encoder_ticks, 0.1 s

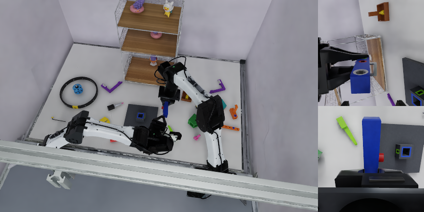R joints 40 117 111 -81 -10 37, 290 -119 156, -7 16 -98, -5 98 17, 22. L joints -88 133 118 -49 -64 32, 174 -113 180, 91 -16 -37, -35 16 -92, 44. Camera -390 -180 1202, 53 7 -84, 15 -99 1
2501,3377,3316,1125,1936,2473,22,1044,3557,3388,1489,1318,2415,44

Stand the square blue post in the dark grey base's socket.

2501,3377,3316,1125,1936,2473,0,1042,3555,3400,1493,1297,2416,44
